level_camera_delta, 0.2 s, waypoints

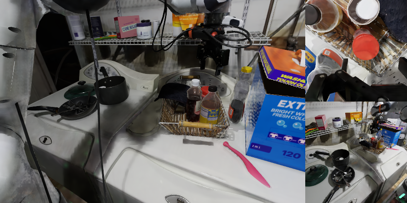R 222 246 627, -1 100 -1, -45 0 89, 79. Camera 452, -4 51 86, 100 7 0

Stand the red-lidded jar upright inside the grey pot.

R501548499501500499501
